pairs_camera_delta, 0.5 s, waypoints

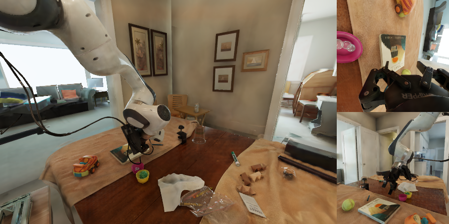R -193 173 749, -52 50 69, -50 -84 24, 88. Camera 476, -1 -96 -29

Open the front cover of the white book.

position x=+0 y=+44 z=+18 rotation rx=+0.1 ry=-0.1 rz=-0.4 grip=+1
